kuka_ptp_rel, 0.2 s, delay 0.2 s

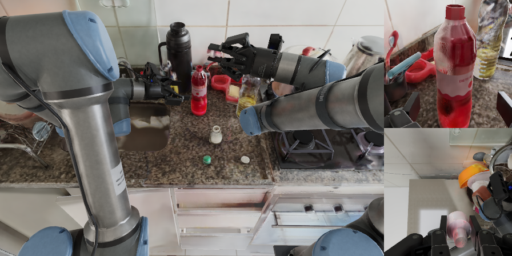R joints -67 -102 -127 50 135 89, 467 -46 391, 37 93 0, 0 0 -100, 28. L joints -79 -122 -122 5 23 56, 600 41 142, 38 -86 -34, -91 -41 0, 87. Camera -114 1 758, 65 1 -76, 1 -100 -1

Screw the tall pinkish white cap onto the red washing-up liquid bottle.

R: PTP_REL {A1 0.57, A2 -0.55, A3 2.34, A4 -5.19, A5 -1.70, A6 0.01}
R: GRIP(0.0)
L: GRIP(87.5)
